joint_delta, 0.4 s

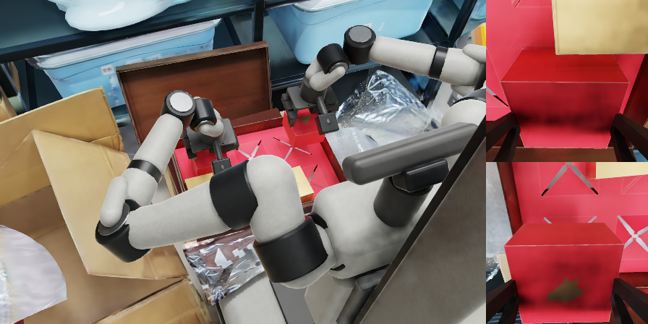R joints -51 48 -54 -110 -30 -40 -80, 393 -76 113, 0 7 -100, 5 100 7, 74. L joints -33 54 -38 -115 -52 -53 -78, 418 163 61, 17 7 -98, 4 100 7, 75. Camera -263 322 1082, 51 -19 -84, -34 -94 0

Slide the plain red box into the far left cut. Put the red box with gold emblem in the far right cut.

R510449504558472476503498 L500500499502498500505497
